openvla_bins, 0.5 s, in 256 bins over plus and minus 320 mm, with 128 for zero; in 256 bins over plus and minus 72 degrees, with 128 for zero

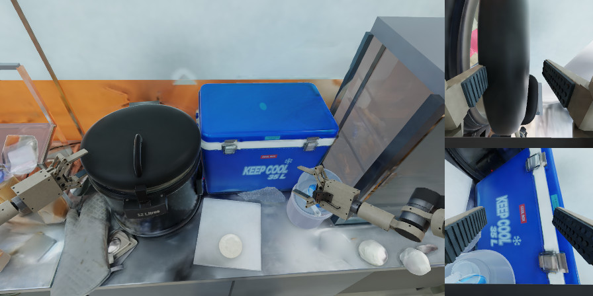R 239 100 809, -64 -31 70, 11 -94 -32, 75. L -400 36 748, 60 -54 59, 1 -73 -69, 58. Camera 988, 4 -66 -75

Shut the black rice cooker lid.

128 128 128 128 128 128 255 125 134 127 129 126 129 191
